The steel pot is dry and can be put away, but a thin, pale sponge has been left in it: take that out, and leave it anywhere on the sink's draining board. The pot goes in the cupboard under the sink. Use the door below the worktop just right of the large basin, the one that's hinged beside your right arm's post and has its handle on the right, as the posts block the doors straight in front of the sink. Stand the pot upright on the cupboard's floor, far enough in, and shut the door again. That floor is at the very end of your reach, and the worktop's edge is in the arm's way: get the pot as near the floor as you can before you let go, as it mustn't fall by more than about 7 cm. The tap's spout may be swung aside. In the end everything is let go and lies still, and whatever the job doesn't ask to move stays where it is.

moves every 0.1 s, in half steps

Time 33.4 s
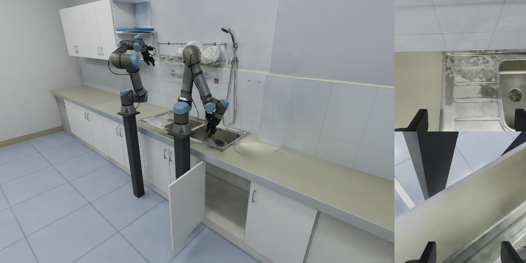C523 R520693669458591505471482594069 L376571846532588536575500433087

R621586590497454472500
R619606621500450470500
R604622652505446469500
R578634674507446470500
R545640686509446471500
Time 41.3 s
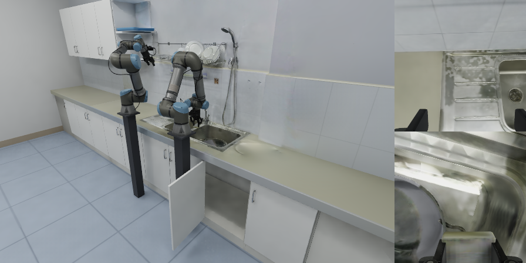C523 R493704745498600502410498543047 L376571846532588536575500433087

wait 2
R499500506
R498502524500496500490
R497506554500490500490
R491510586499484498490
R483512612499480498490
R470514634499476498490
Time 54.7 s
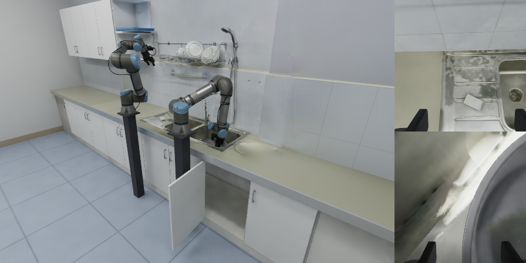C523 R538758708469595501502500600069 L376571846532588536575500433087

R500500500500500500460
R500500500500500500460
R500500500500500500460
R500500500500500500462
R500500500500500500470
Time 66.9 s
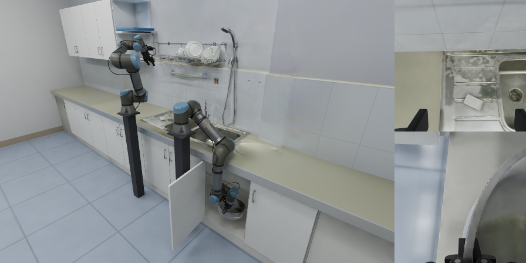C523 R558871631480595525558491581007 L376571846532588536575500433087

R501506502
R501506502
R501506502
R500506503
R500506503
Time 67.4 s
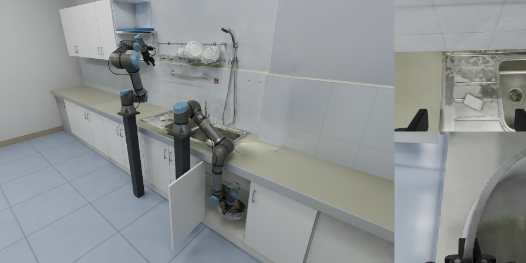C523 R558873631480595525558491581007 L376571846532588536575500433087

R500504503
R501502502500500500537
R501500502500500500537
R501500502500500500537
R500500500500500500527
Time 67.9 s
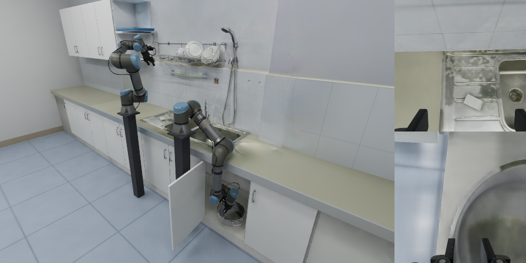C523 R558873631480595525558491581036 L376571846532588536575500433087

R500500500500500500515
hold
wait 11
R498494494501504502500
R497478475504510505500
R492452449510522510500
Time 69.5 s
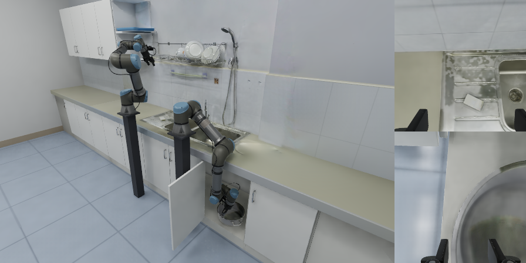C523 R557871629479594527561491579045 L376571846532588536575500433087

R489422421517532513500
R478392402522544516500
R462364391527550517500
R444336387531558519500
R428312392537564517500
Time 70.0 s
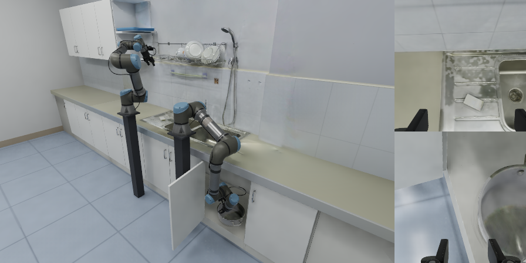C523 R549843607482583553586488549045 L376571846532588536575500433087

R415288401539568516500
R405274418541570512500
R403264439542570509500
R406262460541568505500
R416268480538566502500
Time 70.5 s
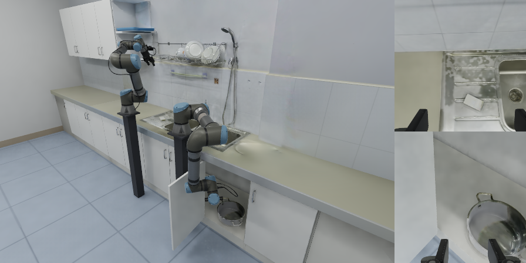C523 R528792593512560579599488493045 L376571846532588536575500433087

R428284493536560498500
R444308504530554497500
R459340508525544497500
R473378510518534497500
R485424506513520498500
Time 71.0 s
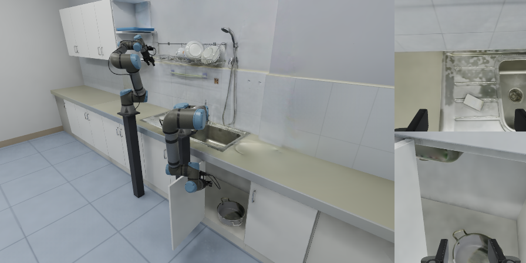C523 R517754594543542580590492456045 L376571846532588536575500433087

R494466502506508498500
R499492498
hold
hold
hold
R483490490497502502500
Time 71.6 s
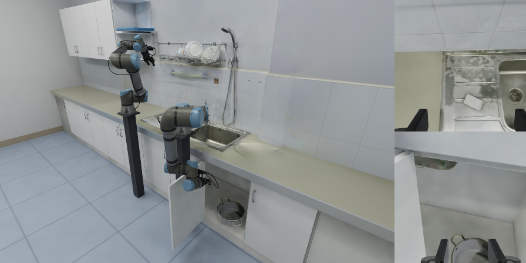C523 R517752594545541580589492455045 L376571846532588536575500433087

R437462472492504509500
R372424455485508516500
R315392455482512526500
R282374477481516531500
R278368512483516537500
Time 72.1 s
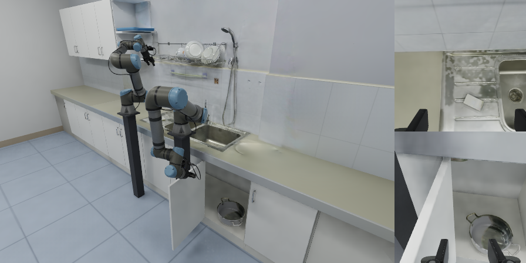C523 R483732587543557570585501448045 L376571846532588536575500433087

R300376543488516538500
R345400557495514534500
R403436547498510521500
R458470524500504510500
R490492507
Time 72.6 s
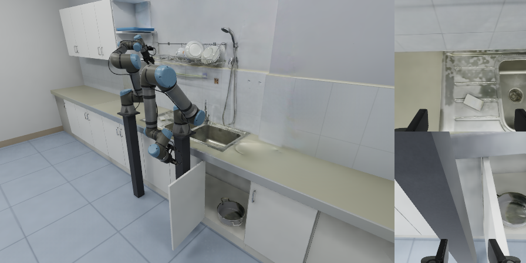C523 R457715596536567565579514441045 L376571846532588536575500433087

hold
hold
hold
R497508502499504498500
R491530504498516497500
R484562509498530494500
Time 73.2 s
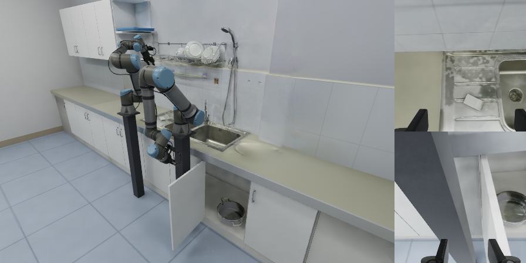C523 R456718596540567562576513437045 L376571846532588536575500433087

R479594515498546491500
R481616521497556490500
R490630527495564489500
R504634529495566489500
R516628528492566489500
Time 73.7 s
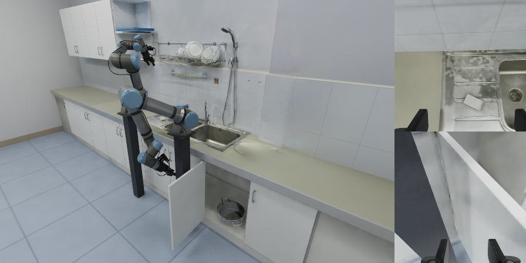C523 R453744601568564535541506409045 L376571846532588536575500433087

R525616521493562490500
R531596512492554493500
R530574503494542495500
R522544499495528496500
R510520497498512497500
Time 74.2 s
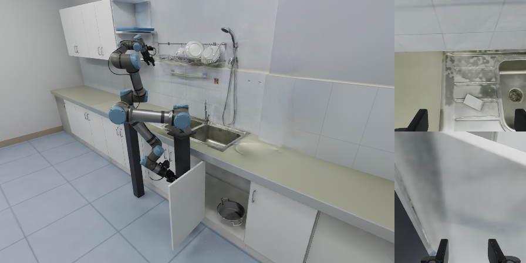C523 R459762603578562506508500400045 L376571846532588536575500433087

R503506500
hold
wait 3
R502500496
R505502489501498502500
R510506480500494503500
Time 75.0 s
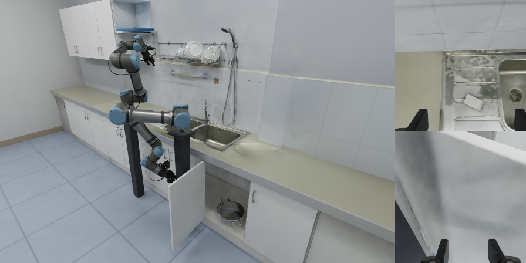C523 R459762602579561507508500400045 L376571846532588536575500433087

R515508469501490504500
R520510460501486504500
R532510452502482506500
R541512445501480504500
R555512440499478506500
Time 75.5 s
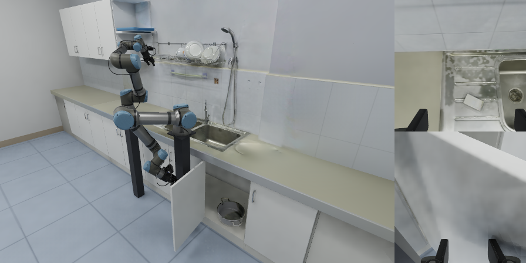C523 R466765593575564517521501402045 L376571846532588536575500433087

R570512436499476506500
R587508439499474506500
R601508441500474503500
R614504449498472501500
R628502458498472501500
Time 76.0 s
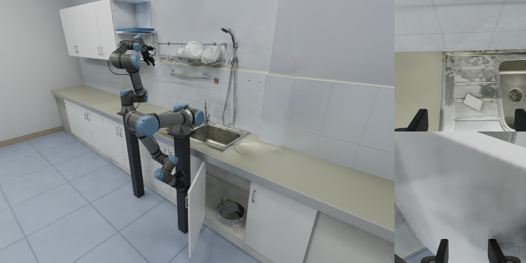C523 R485767581569566529538501408045 L376571846532588536575500433087

R640498471498470501500
R649496487499472498500
R653494502500472497500
R653492519502472496500
R648490533502472496500
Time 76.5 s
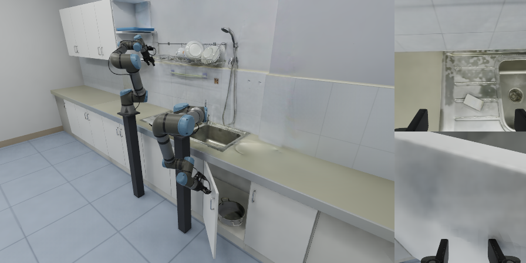C523 R521766580560565546560501420045 L376571846532588536575500433087

R641486543502474496500
R630486551502476496500
R615486555502480496500
R596488556502482496500
R577488550503486498500
